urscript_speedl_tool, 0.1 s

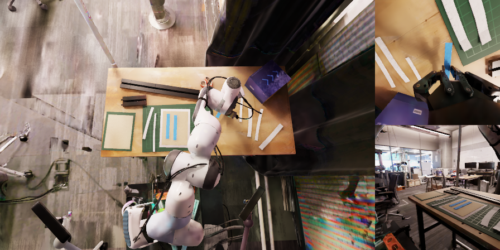R 220 1260 427, -2 100 1, -89 -2 46, 19. Camera 1308, 0 97 24, 100 0 0

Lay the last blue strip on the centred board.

speedl(in_tool([0.060, 0.052, 0.004, 0.02, 0.02, -0.14]), a=5)
rq_move(254)
